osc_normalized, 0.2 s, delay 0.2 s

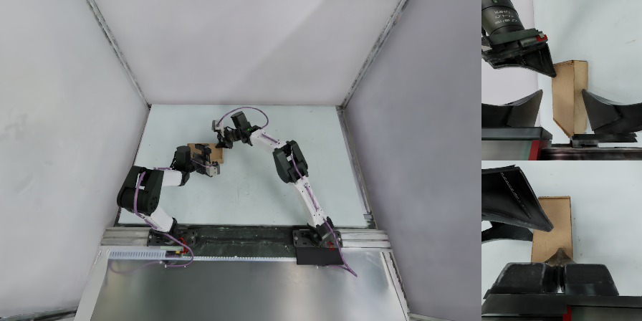R 436 138 69, -1 90 -44, 100 1 1, 0. L 380 175 71, 62 -64 -45, -59 0 -81, 88. Camera -179 2 985, 50 2 -87, 1 -100 -1

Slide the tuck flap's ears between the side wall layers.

[-0.014, -0.009, 0.046, -0.022, 0.022, 0.000, 1.00, -0.019, 0.184, 0.295, -0.245, -0.135, 0.194, -1.00]
